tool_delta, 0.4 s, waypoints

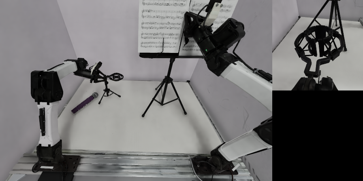R 223 54 557, -35 -49 80, -90 -7 -44, 8. L -212 448 642, 93 35 9, 10 -2 -99, 34. Camera 676, 1 66 76, 100 -2 0

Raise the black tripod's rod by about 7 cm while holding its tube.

R504503501500502499492 L500500500500500500466
